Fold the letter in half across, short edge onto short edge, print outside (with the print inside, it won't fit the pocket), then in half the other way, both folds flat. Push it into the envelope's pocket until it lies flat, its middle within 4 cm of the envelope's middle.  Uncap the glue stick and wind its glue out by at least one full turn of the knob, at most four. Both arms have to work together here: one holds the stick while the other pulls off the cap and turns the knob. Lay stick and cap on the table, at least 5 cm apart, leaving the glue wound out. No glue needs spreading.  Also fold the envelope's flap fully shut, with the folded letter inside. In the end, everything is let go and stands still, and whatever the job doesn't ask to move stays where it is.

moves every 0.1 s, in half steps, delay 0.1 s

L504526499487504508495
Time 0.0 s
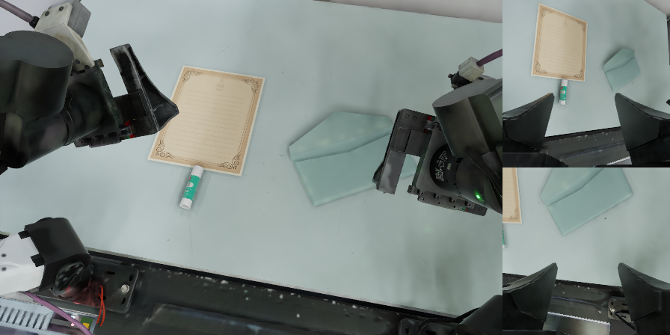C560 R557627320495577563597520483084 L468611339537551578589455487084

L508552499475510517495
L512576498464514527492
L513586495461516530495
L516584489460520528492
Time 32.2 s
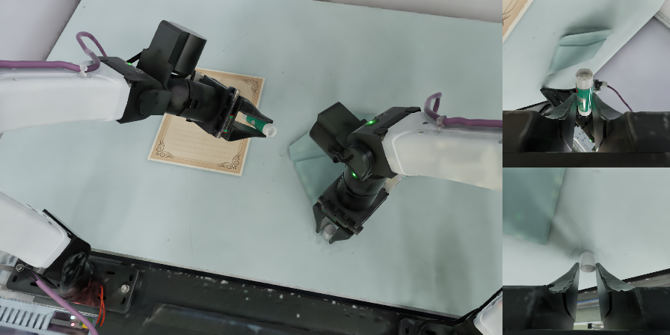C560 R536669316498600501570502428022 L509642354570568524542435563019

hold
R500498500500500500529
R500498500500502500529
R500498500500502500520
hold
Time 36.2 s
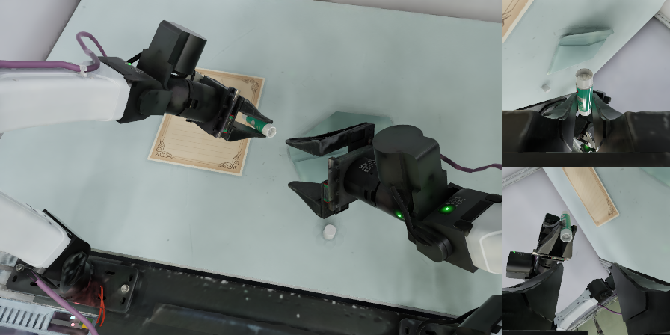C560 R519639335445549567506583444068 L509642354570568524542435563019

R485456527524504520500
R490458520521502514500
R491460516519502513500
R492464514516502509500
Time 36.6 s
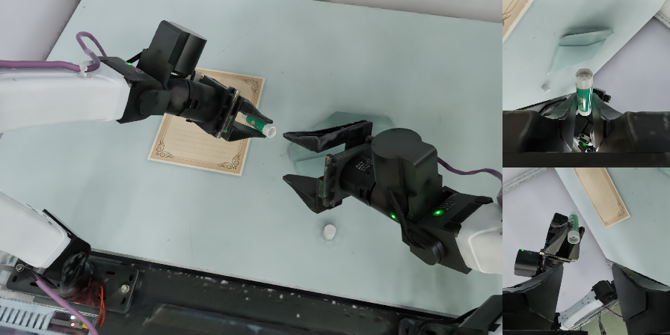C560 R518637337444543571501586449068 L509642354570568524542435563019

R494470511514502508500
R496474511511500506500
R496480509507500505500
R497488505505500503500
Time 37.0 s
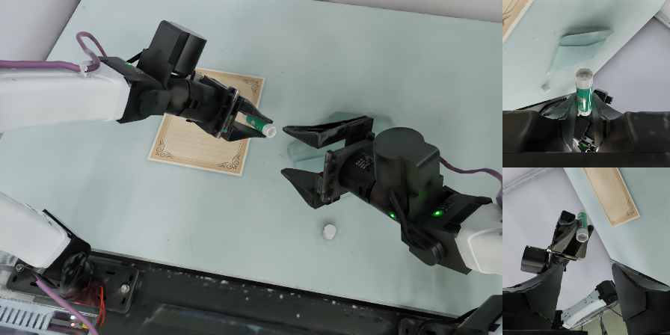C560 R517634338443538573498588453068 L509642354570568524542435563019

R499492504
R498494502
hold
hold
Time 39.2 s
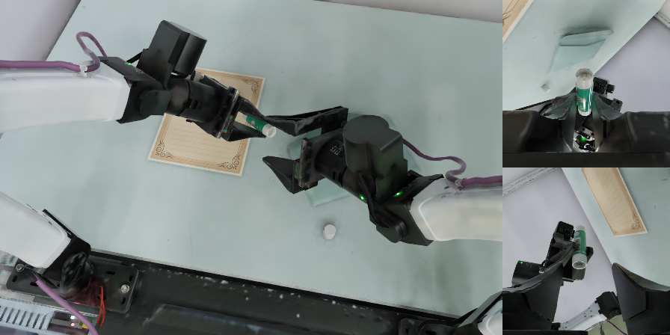C560 R511640347443538573498588453068 L509642354570568524542435563019

R498484511
R498484511
R498486509
R497490505
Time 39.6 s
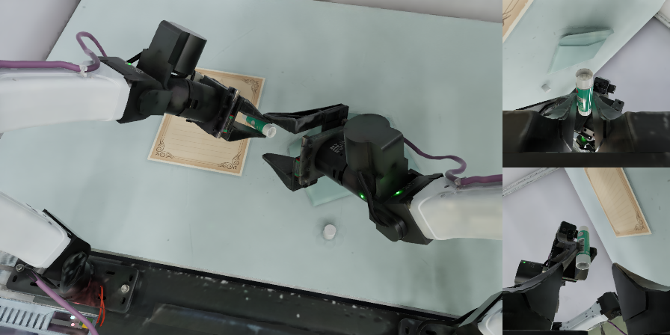C560 R511639349443536574497589454068 L509642354570568524542435563019

R498494500
hold
hold
hold
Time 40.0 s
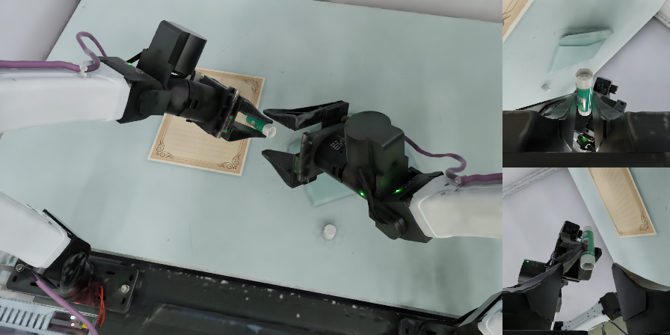C560 R510638349443535574496589455068 L509642354570568524542435563019

R500500500500500498460
R500500500500500498460
R502500500500500498460
R502504498500500498471
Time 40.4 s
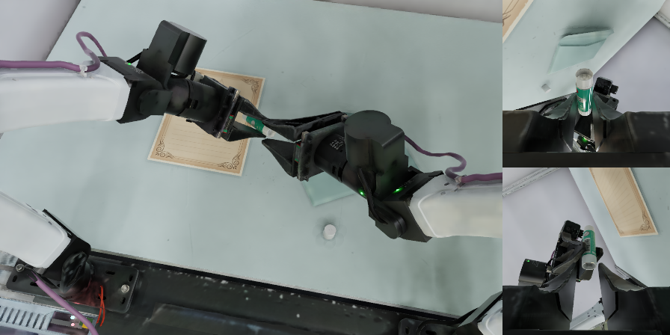C560 R510638349443535574496589455027 L509642354570568524542435563019

R502504498500500498475
R502500500500500500483
R502500500500500500483
R502500500500500500483
R502500500528484464490
R502500500556468429490
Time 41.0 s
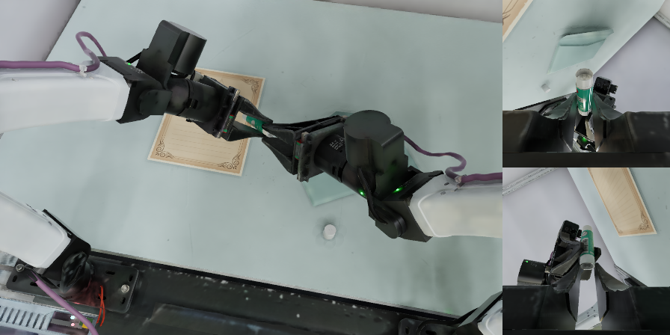C560 R510638349442536573497589455018 L509642354570568524542435563019

R502500500580454396490
R502500500593448379490
R502500500600444371490
R504500499604442369490
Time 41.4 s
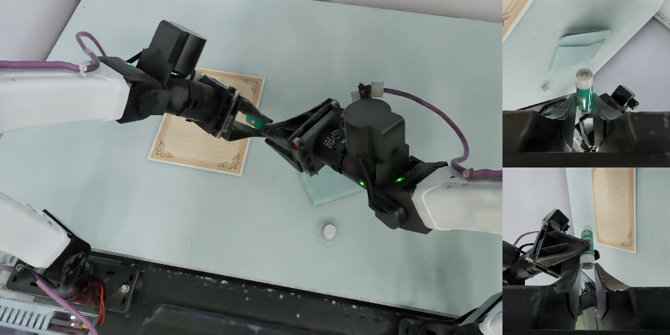C560 R510638349442536573542590489018 L508642354569568525542434563019

R506500501605442366490
R506498499607442364490
R506498499607442364490
R506496501606442362490
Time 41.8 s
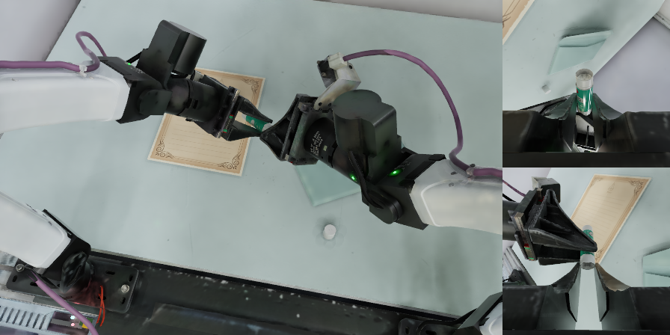C560 R510639349443536574580544541018 L508642354569568525542434563019

R506496501607442364490
R506494501607442364490
R504494501605442364490
R505496503605442364490
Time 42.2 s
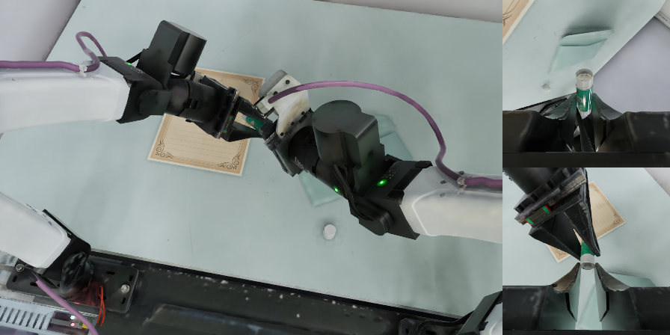C560 R510639349443536574567468567018 L508642354570568524542435563019

R503498504607440364490
R503498504607440366490
R502498502607440366490
R502498502608442368490
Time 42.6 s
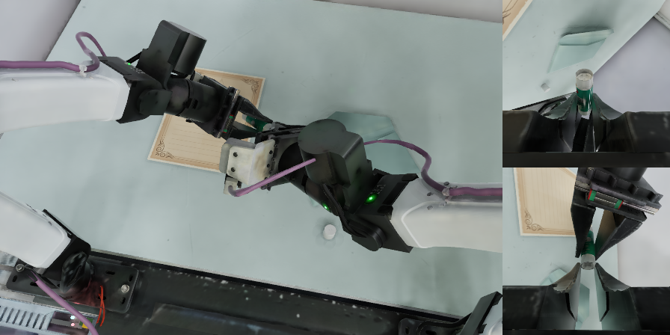C560 R511638349443536574508413549018 L508642354570568524541435564019

R502498500580458404490
R502498500552474439490
R502498500529488468537
R502500500515496485537
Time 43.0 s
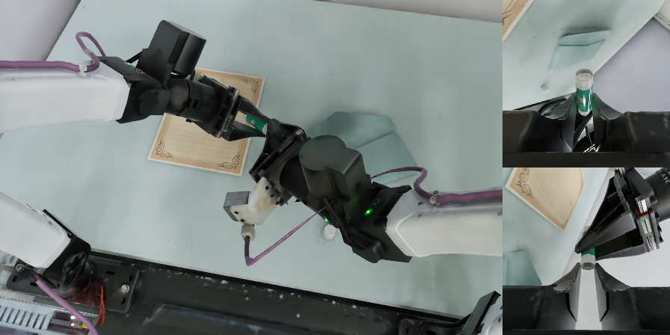C560 R510638349443536574459410512020 L509642354570568524541435564019

R502500498511498492533
R503508495505500495500
R505514495
R503516495
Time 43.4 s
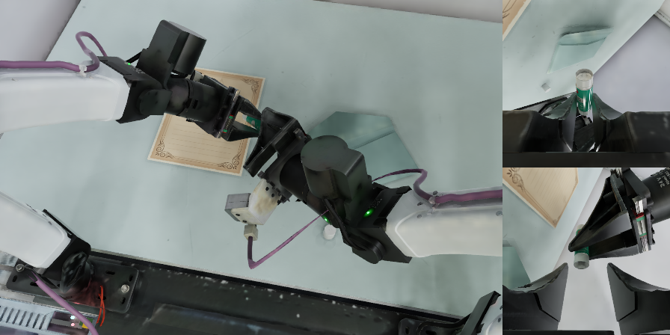C560 R510636350443533575457410507054 L509642354570567523542435563019

R501512496
R499504496470516536500
R497502496442530572500
R497500496418544605500
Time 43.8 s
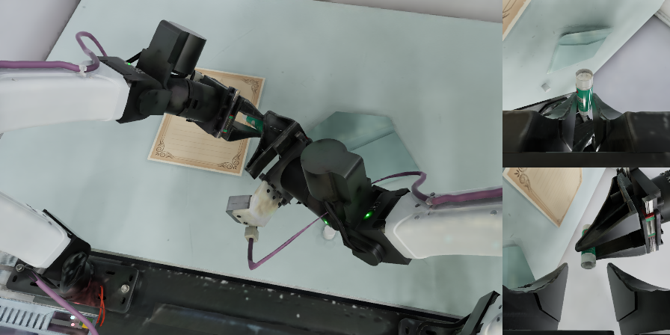C560 R511638350444534575461409512054 L509642354570567523542434563019

R493492497407552621500
R492480500401558632500
R494480499397560637500
R496486499394558638500
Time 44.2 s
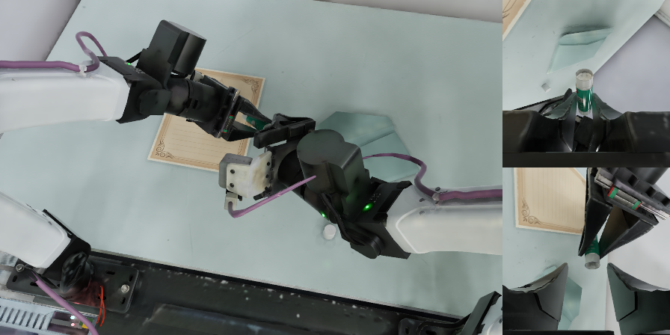C560 R511639349444535575516415551054 L509642354570567524542434563019

R495490497392558638500
R491488494392556640500
R484482493394556642500
R482476491395556644500
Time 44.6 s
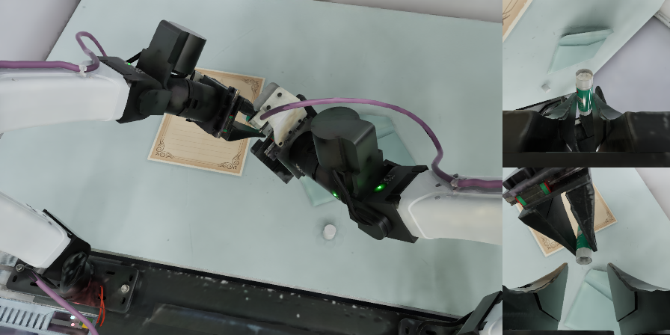C560 R513641350446537576571472564054 L508642354570568524542434563019

R482472493397556643500
R482470491397556643500
R484472491397556643500
R486476490397556643500
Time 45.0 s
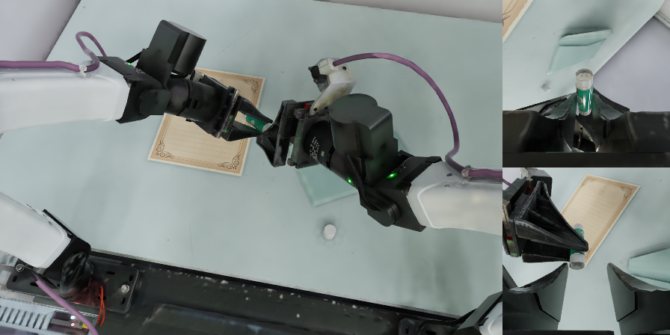C560 R512641350446537575581548534054 L508642354570568524542435563019

R489476494398556641500
R489476498398558641500
R490480500398558641500
R494480503424542606500
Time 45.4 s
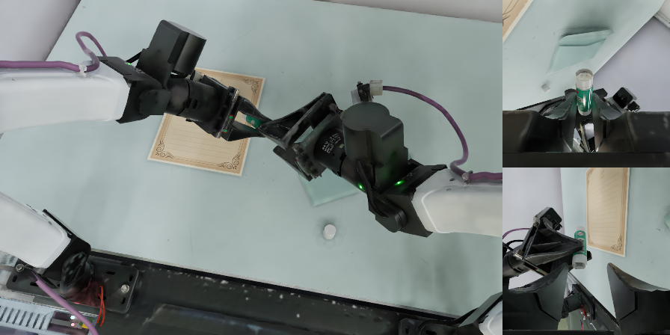C560 R511641348445537574537591482054 L508642354570568524542435563019

R495478505452528570500
R497474507477514541500
R497478505488506525500
R499486504493502516500
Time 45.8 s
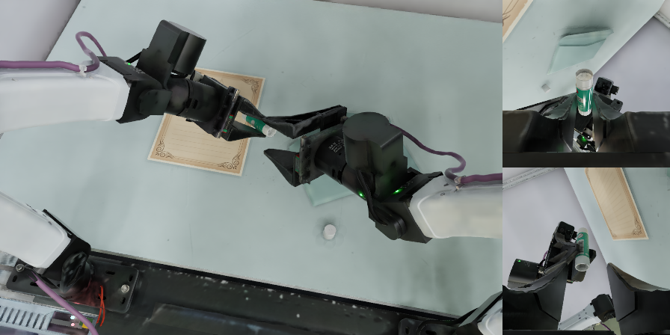C560 R511639349444536574501590457054 L508642354570568524542435563019

R500492502496500509500
R498494500497500505500
hold
hold
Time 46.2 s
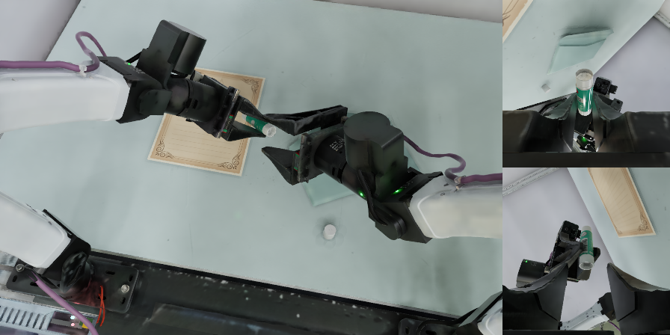C560 R510638349443536574497589455054 L508642354570568524542435563019

hold
R502498502500500498460
R502498502502500498460
R500498500502500498460
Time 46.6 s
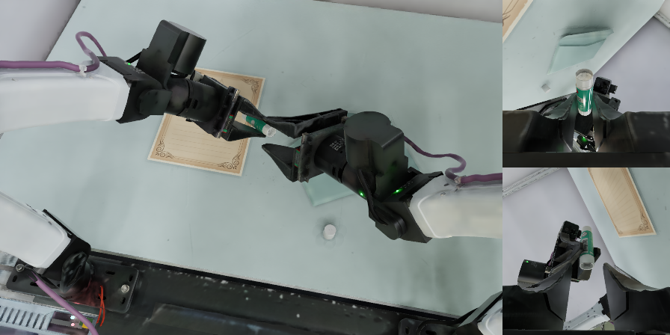C560 R510638349443536574496589454031 L508642354570568524542435563019

R500500500500500498483
R500498500500498500483
R500498498500498500483
R500498500528484462490
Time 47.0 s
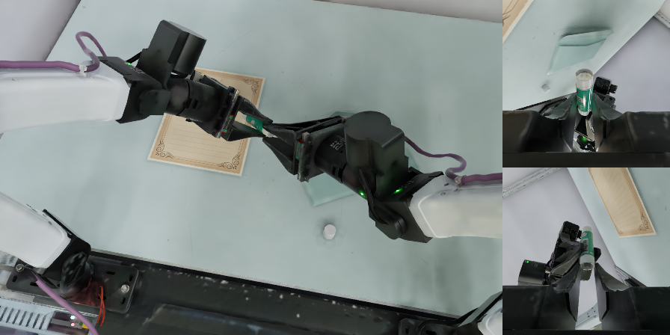C560 R510638349443536574496589454018 L508642354570568524542435563019

R500500500555468427490
R500498500580454396490
R498500500592446381490
R498500500599442374490
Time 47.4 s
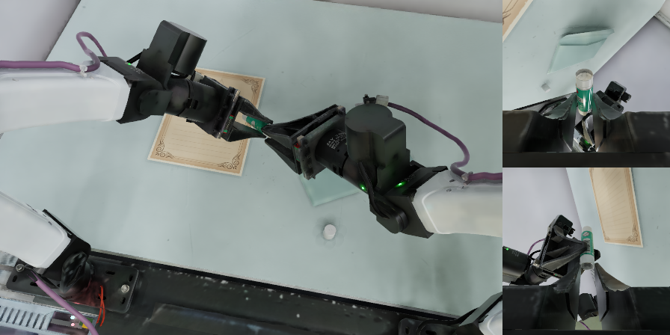C560 R511638349443536574528593476018 L509642354570568524542435564019

R500500502602440369490
R502500502605440366490
R502500502607440364490
R502500502607440364490
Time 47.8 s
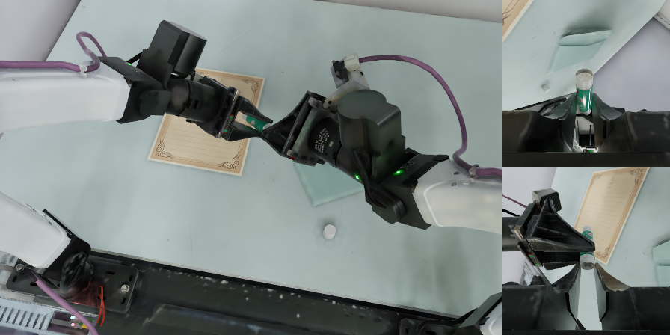C560 R511638349443536574575560529018 L509642354569568524541435564019

R502500502607440364490
R504498501605442364490
R505498503605442364490
R505498503605442364490
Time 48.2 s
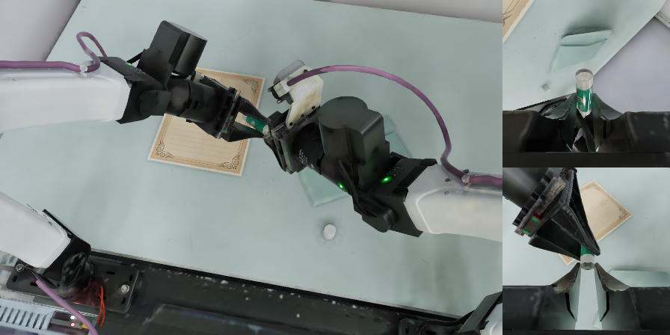C560 R511638349443535574575486564018 L509642354569568524542435563019

R503498506605442364490
R501500506605440366490
R501500506607440366490
R501500504608442368490
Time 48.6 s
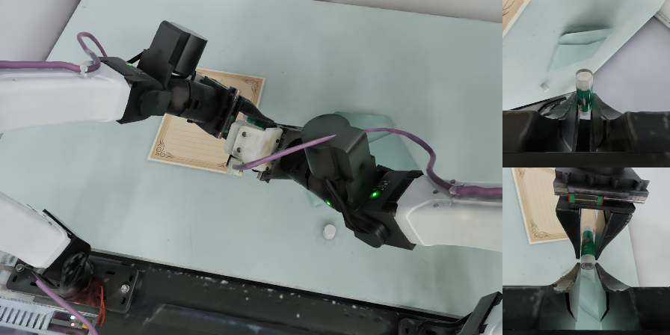C560 R511638349443536574525422558018 L509642354570568523541435564019

R501500504608442368490
R501498504580460404490
R501498504552476439490
R500498502529490468537
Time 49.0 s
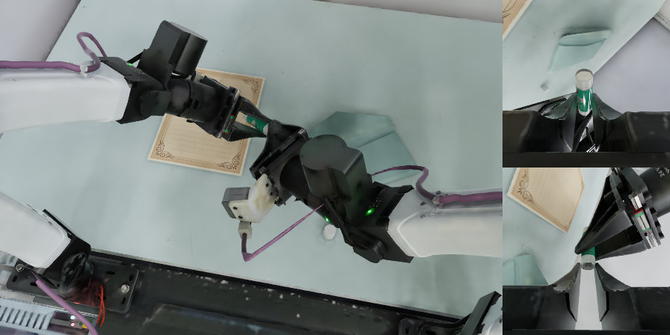C560 R511638349442536573465408518018 L509642354570568524541435564019

R500498502517496485537
R500498502511500494533
R502502502506500497500
R502508500
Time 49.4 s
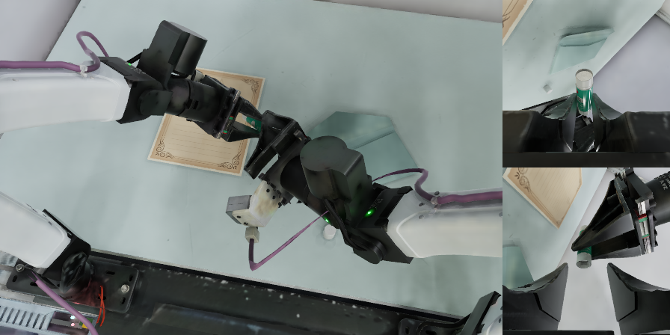C560 R510637349443535574456411508054 L509642354570568524543434561019

R502510498 L502498500494498499490
R502508498 L502498500494498499490
R500504498
L502498502
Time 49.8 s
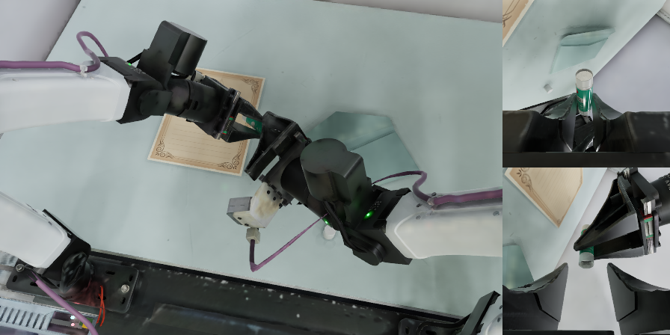C560 R511638349443535575455411507054 L508642353569568523543435562019

L503496504
L503496504
L505494503
L505492503
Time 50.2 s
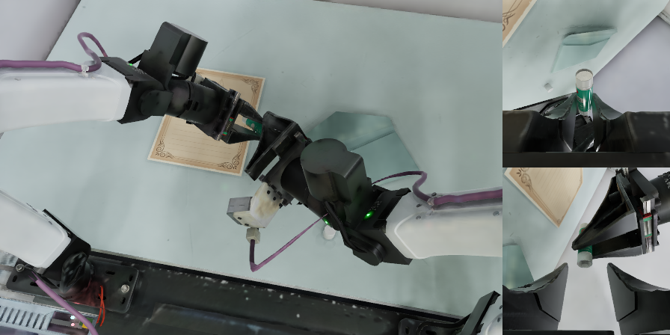C560 R511638349443535575455411507054 L508643353569569522543436564019

L503492504
L501496504
hold
hold
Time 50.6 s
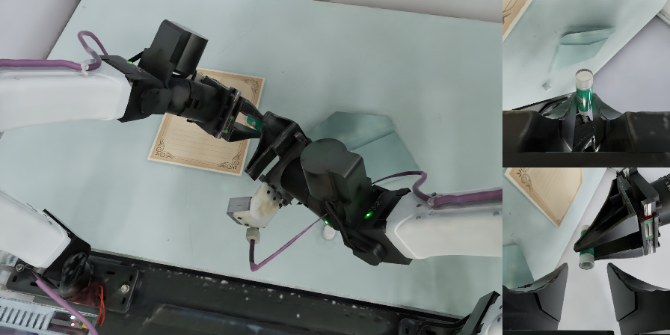C560 R511638349443535575455411508054 L509642354570568522543436563019

hold
R515492481
R532484464498500498500
R554478463493500493500
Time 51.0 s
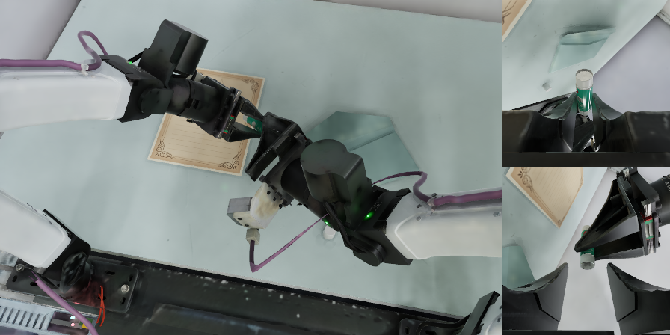C560 R511638348443535574455411508054 L509642354570568522543436563019

R569470475488502490500
R575484498478502482500 L471508499495492507490
R582512513468502471500 L443516498489486516490
R568526518466498470500 L428520497487482519490
